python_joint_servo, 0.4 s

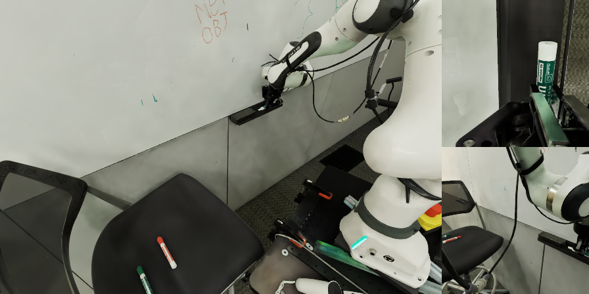R joints -51 38 19 -108 -9 162 -110, 600 -372 44, 31 -5 -95, -93 17 -31, 17. Camera 93 528 653, 51 -55 -67, -74 -68 0
arm.servo_j([-0.896, 0.670, 0.329, -1.878, -0.159, 2.831, -1.915])
arm.gripper.move(0.017)

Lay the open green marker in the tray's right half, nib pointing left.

arm.servo_j([-0.879, 0.720, 0.316, -1.835, -0.165, 2.868, -1.906])
arm.gripper.move(0.000)
